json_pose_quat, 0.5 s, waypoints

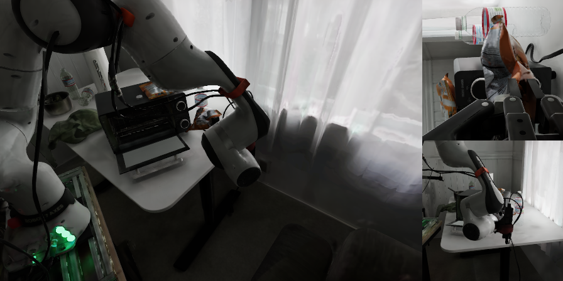R 552 19 150, 30 93 -19, -6 -18 -98, 13. Camera 178 -563 647, 41 65 -63, 82 -57 -6
{"arm": {"position": [0.552, 0.019, 0.150], "rotation": [0.628, -0.762, 0.121, -0.100], "gripper": 0.013}}

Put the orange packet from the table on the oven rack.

{"arm": {"position": [0.353, 0.054, 0.144], "rotation": [0.641, -0.764, 0.060, -0.039], "gripper": 0.012}}
